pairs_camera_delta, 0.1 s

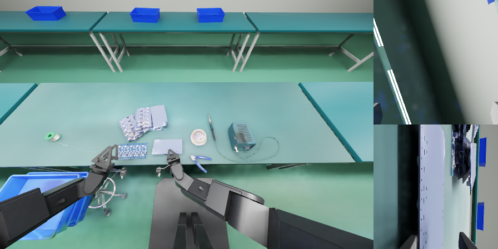R -101 172 674, -39 -61 69, -1 -75 -66, 33. L -347 109 514, 35 -91 21, -32 9 94, 89. Base. Camera 702, 1 -50 -87

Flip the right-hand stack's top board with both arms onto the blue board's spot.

R: position x=-4 y=-1 z=-1 rotation rx=-0.7 ry=-0.1 rz=+1.1 grip=+1 | L: position x=+0 y=+0 z=+0 rotation rx=+0.0 ry=+0.0 rz=-0.1 grip=+1 | base forward=+0 left=+0 turn_left=+0.0
